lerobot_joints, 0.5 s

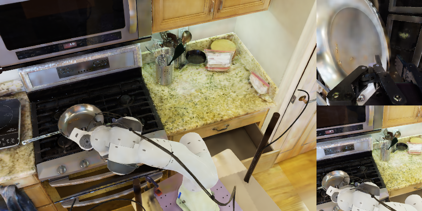R joints 75 53 -45 -118 -29 184 -3, 586 323 56, 61 -10 -78, -78 10 -62, 31. Camera -499 485 1556, 56 -33 -76, -51 -86 0
{"j1.pos": 75.4, "j2.pos": 52.8, "j3.pos": -45.4, "j4.pos": -118.4, "j5.pos": -28.6, "j6.pos": 184.2, "j7.pos": -2.6, "grip.pos": 35}

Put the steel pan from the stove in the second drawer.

{"j1.pos": 73.1, "j2.pos": 53.3, "j3.pos": -43.4, "j4.pos": -116.5, "j5.pos": -28.3, "j6.pos": 184.1, "j7.pos": -2.6, "grip.pos": 0}
